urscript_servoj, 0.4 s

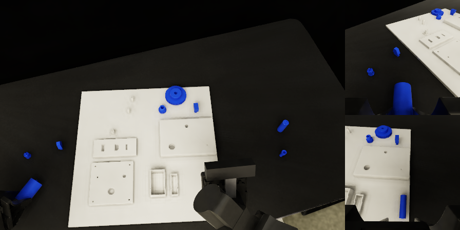R joints 37 67 35 -20 34 36, 258 -150 66, 74 -15 -66, -20 -98 1, 45. L joints 28 107 58 -15 58 59, 385 315 28, 60 -64 -48, -72 -69 1, 30. Camera 146 -5 777, 42 -12 -90, -29 -96 0
servoj([0.6426, 1.1744, 0.6073, -0.3547, 0.5977, 0.6290]) # right
rq_move(102) # right
servoj([0.4921, 1.8658, 1.0159, -0.2623, 1.0062, 1.0344]) # left
rq_move(153) # left

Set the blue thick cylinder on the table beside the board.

servoj([0.6564, 1.2046, 0.5740, -0.3111, 0.6439, 0.6900]) # right
servoj([0.5039, 1.8606, 0.9783, -0.1979, 1.0065, 1.0043]) # left
rq_move(191) # left
